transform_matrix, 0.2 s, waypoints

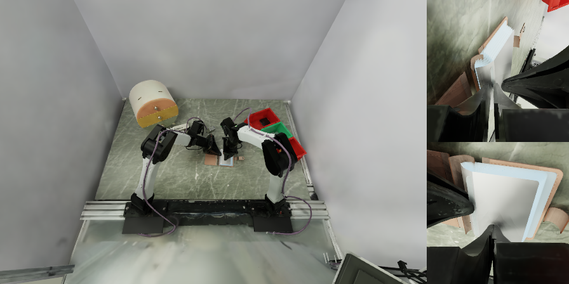R 276 -92 33, 7 19 -98, -4 -98 -19, 0. L 309 -59 23, -8 -91 -42, -5 -41 91, 1. Camera -188 9 956, 52 -3 -85, -1 -100 3
right matrix: 0.997 -0.037 0.072 0.276 -0.050 -0.980 0.190 -0.092 0.064 -0.193 -0.979 0.033; gripper: 0.000
left matrix: 0.995 -0.054 -0.085 0.309 -0.100 -0.412 -0.906 -0.059 0.014 0.910 -0.415 0.023; gripper: 0.001

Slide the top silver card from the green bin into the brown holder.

right matrix: 0.996 -0.032 0.080 0.276 -0.045 -0.985 0.168 -0.093 0.073 -0.171 -0.983 0.023
left matrix: 0.995 -0.054 -0.085 0.309 -0.100 -0.412 -0.906 -0.039 0.014 0.910 -0.415 0.033; gripper: 0.014
